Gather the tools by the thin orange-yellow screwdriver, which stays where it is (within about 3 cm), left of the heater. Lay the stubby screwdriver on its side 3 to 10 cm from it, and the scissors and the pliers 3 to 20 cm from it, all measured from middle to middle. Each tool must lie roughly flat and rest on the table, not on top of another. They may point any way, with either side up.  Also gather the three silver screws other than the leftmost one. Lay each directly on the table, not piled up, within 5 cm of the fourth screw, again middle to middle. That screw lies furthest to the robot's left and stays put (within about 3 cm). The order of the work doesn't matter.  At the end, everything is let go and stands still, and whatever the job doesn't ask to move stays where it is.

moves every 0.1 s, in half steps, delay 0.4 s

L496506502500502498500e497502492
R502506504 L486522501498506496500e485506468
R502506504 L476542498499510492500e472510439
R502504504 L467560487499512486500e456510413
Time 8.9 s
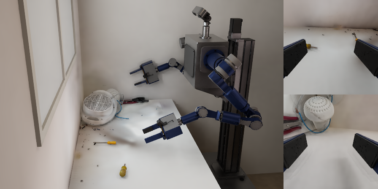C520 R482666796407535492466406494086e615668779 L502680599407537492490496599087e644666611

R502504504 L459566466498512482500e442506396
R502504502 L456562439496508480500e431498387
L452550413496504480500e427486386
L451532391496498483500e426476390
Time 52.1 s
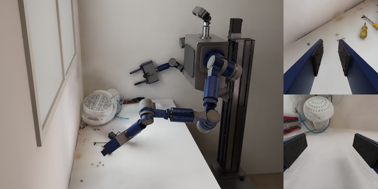C520 R482666796407535492466406494086e615668779 L457680562440569540555500583026e572634550

R491480465493492511500e508496497
R489470449488490515500e512494497
R490458437486488519500e515492495
R493448431482488522500e519490494
R495438429475490526500e521488492
R499432432471492527500e523486490
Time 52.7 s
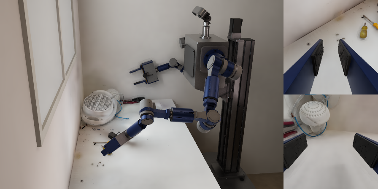C520 R480662790405527487473404497086e617667779 L457680562440569540555500583026e572634550

R502430438467496527500e525484490
R507430450463500525500e525484490
R511436465462504520500e527482491
R514444481458508518500e527480489
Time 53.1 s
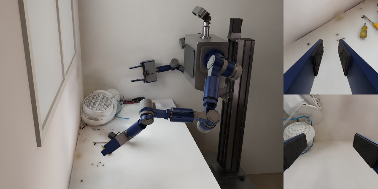C520 R479651777403509477488401509086e620665777 L457680562440569540555500583026e572634550

R515458495454512514500e529478489
R515478508453516505500e529478489
R517500516454518497500e529476489
R516522520453520491500e527476491
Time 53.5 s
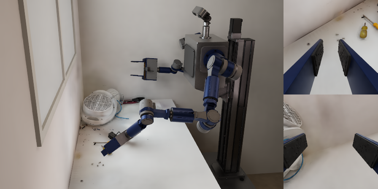C520 R481636768403486479506407535086e626662775 L457680562440569540555500583026e572634550

R516544520455520486500e525476490
R519562514458518480500e525476492
R524576504458518474500e523476492
R527586495461516470500e521478492
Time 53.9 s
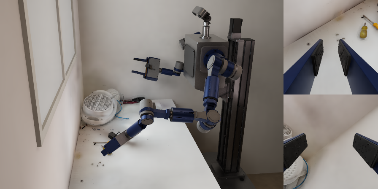C520 R484633770402479497514424563086e632657773 L457680562440569540555500583026e572634550

R532590485465512470500e519478492
R534586477471508471500e517480494
R535580471475506471500e515482493
R533570469478504474500e511486495
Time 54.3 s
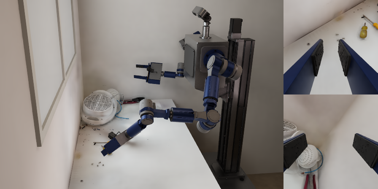C520 R489646772401497515514444582086e636652771 L457680562440569540555500583026e572634550

R529556471484502478500e508488497
R522540478488500483500e506492497
R514522485493500491500e504494498
R505508494e502498500
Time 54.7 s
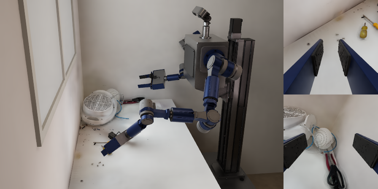C520 R495664767404521519509460591086e640648770 L457680562440569540555500583026e572634550

hold
hold
hold
hold
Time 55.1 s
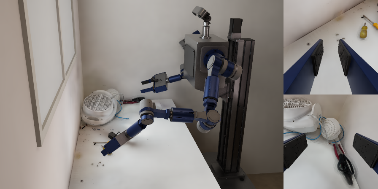C520 R499671763407532517506467594086e641647769 L457680562440569540555500583026e572634550

R499506506500500498500e498504502
R500516522501504494500e491512507
R500532542499510488500e485522513
R498544556498512484500e476532518
R498554564498512480500e470540521
R498560564496512476500e461544526
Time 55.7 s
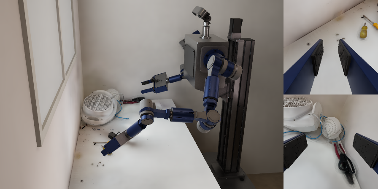C520 R499673765408534518506466594086e640648770 L457680562440569540555500583026e572634550

R498560560493510473500e455548530
R499558550491506473500e451546531
R498550538488500475500e448544533
R497542526488494475500e447540533
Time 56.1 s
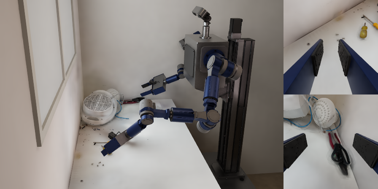C520 R499683776415546524509466594086e635654774 L457680562440569540555500583026e572634550

R495530512488490477500e445538531
R494518501486488481500e447532529
R494508495487486485500e453526528
R495502491491486489500e462520522
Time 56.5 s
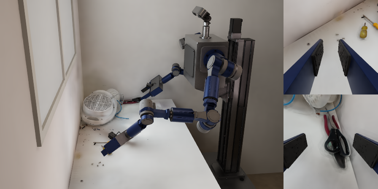C520 R499695785427564522504471596086e625664780 L457680562440569540555500583026e572634550

R497498492493490493500e472514517
R498498496494494495500e483508510
Re494502503
hold
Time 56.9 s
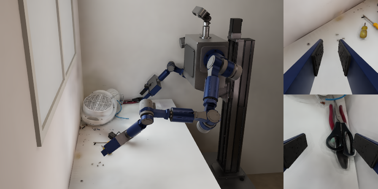C520 R499699785435575510491480598086e614670785 L457680562440569540555500583026e572634550

hold
hold
hold
R498504500500500500460
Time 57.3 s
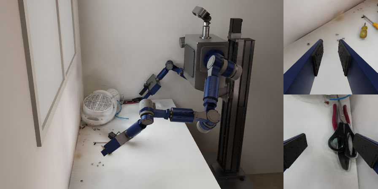C520 R498698785437577505487483598086e611672787 L457680562440569540555500583026e572634550

R494508499500500500460
R494508499500500500465
R494508501500502500479
R494508501500502500491
R494508501
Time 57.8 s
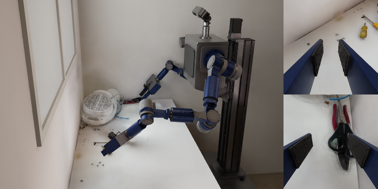C520 R498699785437577505487483598052e610672787 L457680562440569540555500583026e572634550

R494508499
R494510499
R498512502
R500512500
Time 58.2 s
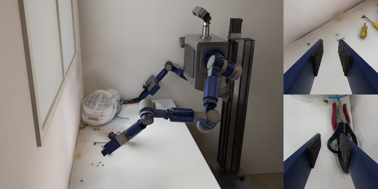C520 R497701785437577506488483598033e610672787 L457680562440569540555500583026e572634550

R500512500
R500514500
R500514500
R500514500
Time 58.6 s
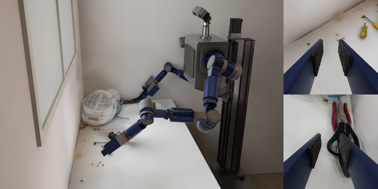C520 R496703785437577506488483598032e610672787 L457680562440569540555500583026e572634550

R500512500
R500510500
R500506500500500500468
R500502500500500500468
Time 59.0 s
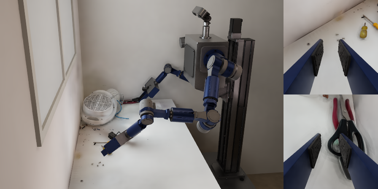C520 R495705785437577506488483598032e611672788 L457680562440569540555500583026e572634550

R500500500500500500487
R500500500500500500488
R500500500500500500488
R504494498
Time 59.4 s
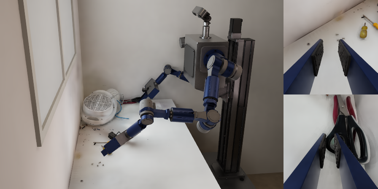C520 R495707785437577506488483598014e612671788 L457680562440569540555500583026e572634550

R509488495
R519490496
R526496499
R528498501
R520498500
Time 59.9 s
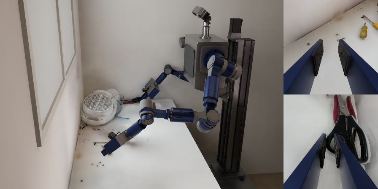C520 R496706785437577506488483598013e613671788 L457680562440569540555500583026e572634550

R520498500
R526498501
R528498501
R520498500
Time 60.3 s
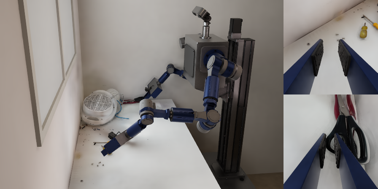C520 R501706785437577506488483598013e618669789 L457680562440569540555500583026e572634550

R534466483500496500490
R552436465500490500490
R558426460500488500490
R558428460500488500490
